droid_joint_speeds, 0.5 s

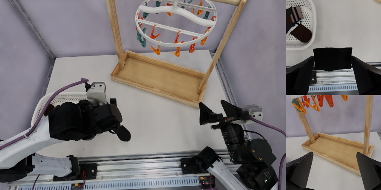R joints 34 5 44 -29 26 6, 152 -285 351, 98 13 18, 16 -97 -17, 86. L joints -73 75 93 -89 -42 -64, 154 115 294, 73 -5 -68, -3 -100 4, 72. Camera -126 -29 888, 52 -1 -85, -5 -100 -2

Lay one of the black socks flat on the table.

[0.00, 0.00, 0.00, 0.00, 0.00, 0.00, 0.00, -0.19, 0.10, -0.13, 0.21, 0.09, 0.15, 0.22]
